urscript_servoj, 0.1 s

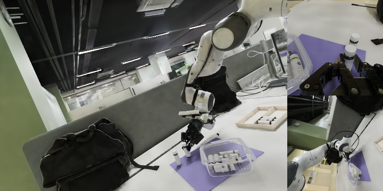R joints 4 64 -10 -81 74 98 34, 633 176 62, -12 90 -43, 99 13 0, 23. Camera 48 597 431, 89 -46 -5, -44 -81 -37
servoj([0.0717, 1.1119, -0.1829, -1.4102, 1.2987, 1.7114, 0.5912])
rq_move(185)

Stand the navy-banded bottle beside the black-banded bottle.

servoj([0.0704, 1.1182, -0.1834, -1.3993, 1.2959, 1.7085, 0.5931])
rq_move(255)
